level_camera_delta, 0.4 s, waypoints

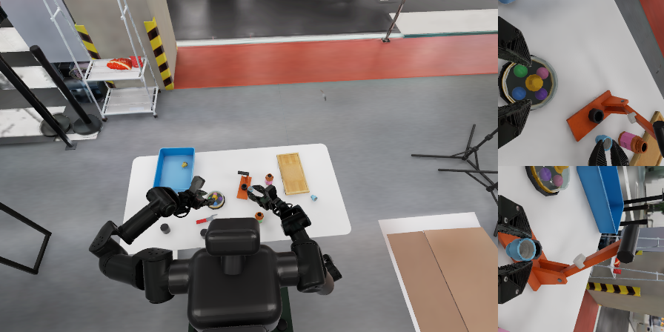R 17 1340 712, -63 38 68, 73 0 68, 30. L -197 1300 648, 39 77 51, 80 0 -60, 44. Camera 1405, 0 84 54, 100 -1 0

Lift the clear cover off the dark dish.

R474501527500500500470 L500500500500500500501
